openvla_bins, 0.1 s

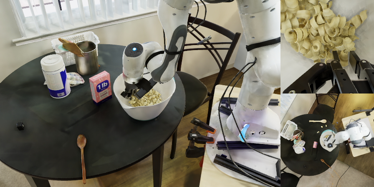R -43 12 1199, -5 51 86, -65 63 -41, 24. Camera 839, 0 -77 -64

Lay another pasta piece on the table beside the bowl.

128 128 128 128 128 128 43
